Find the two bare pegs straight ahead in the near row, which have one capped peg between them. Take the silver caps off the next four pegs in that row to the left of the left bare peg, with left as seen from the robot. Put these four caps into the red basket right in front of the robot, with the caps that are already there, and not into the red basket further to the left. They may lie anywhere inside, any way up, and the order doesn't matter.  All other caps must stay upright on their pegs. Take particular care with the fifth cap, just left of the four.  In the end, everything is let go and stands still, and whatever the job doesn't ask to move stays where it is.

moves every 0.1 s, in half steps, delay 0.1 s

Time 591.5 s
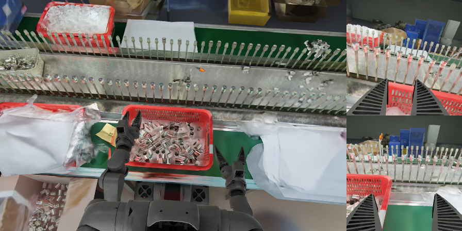C564 R573761340504540592600497497119e543713180 L455760387507538592599486499046e434752232

L513494575503502510493
L512494573501504510500
L512496573501502512500
L512496569503502510500
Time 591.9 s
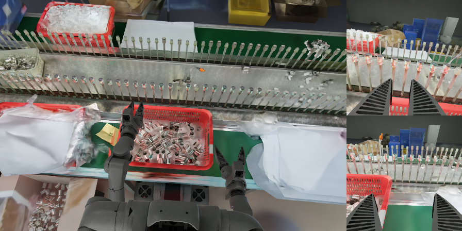C564 R573761340504540592600497497119e543713180 L458760402506538592600493497038e433755248

L507496546502502506500
L504494538502500506500
L506494538500502506500
L504492536
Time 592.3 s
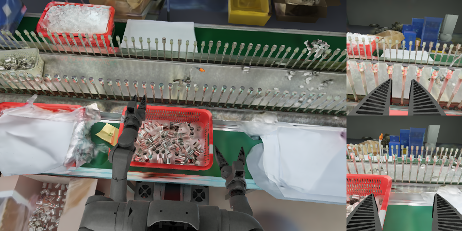C564 R573761340504540592600497497119e543713180 L460760410506538592600496495038e432756258

L502496528
L503500522500500504500
L503500518
L501498516
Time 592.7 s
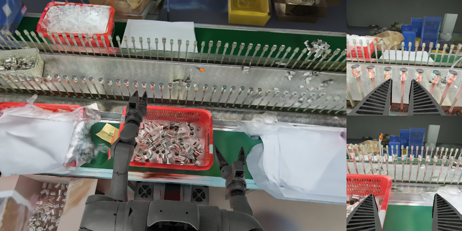C564 R573761340504540592600497497119e543713180 L461760415506538592600498494038e432756264

L499498514
L499498514502500504500
L499496514e489496513
L499496514
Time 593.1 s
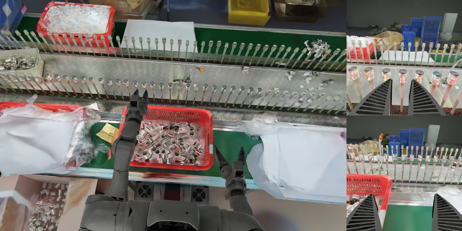C564 R573761340504540592600497497119e543713180 L461760417505538592600500495038e432755266

L502496508
L502496504
hold
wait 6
L503512514
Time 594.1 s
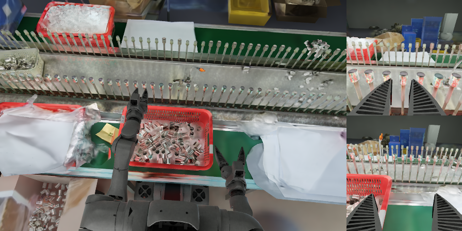C564 R573761340504540592600497497119e543713180 L461760418505538593600500495038e431755268

L504524528
L505534546
L505536556500502500500
L503528556
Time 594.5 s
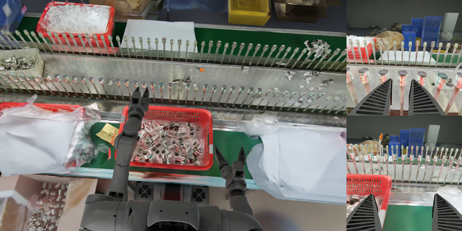C564 R573761340504540592600497497119e543713180 L463766426506538592600499494038e431754272

L501518552
L502508538
L500504528
L501500514500500502495
